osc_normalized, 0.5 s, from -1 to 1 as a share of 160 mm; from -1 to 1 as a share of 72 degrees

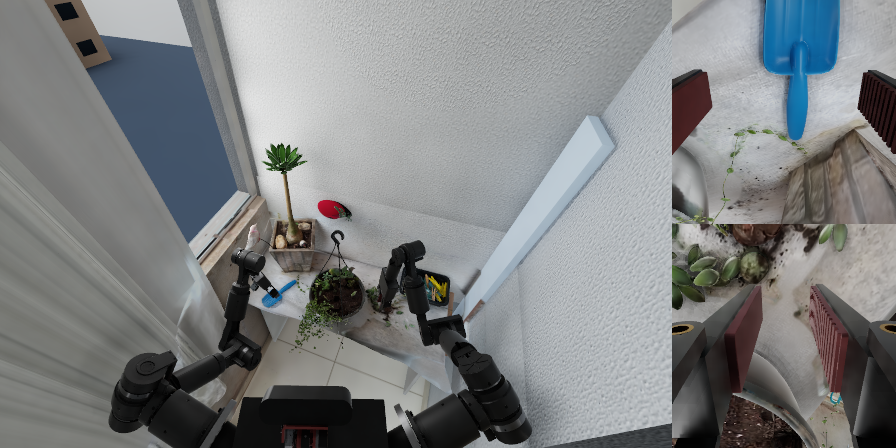R 458 -242 124, 2 4 -100, -99 -17 -3, 29. L 527 252 110, 19 -13 -97, 71 70 5, 83. Camera -128 -46 1254, 68 0 -73, 1 -100 1

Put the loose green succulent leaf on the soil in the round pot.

[-0.210, -0.786, -0.409, -0.173, 0.050, -0.298, 0.29, 0.000, 0.000, 0.000, 0.000, 0.000, 0.000, -1.00]
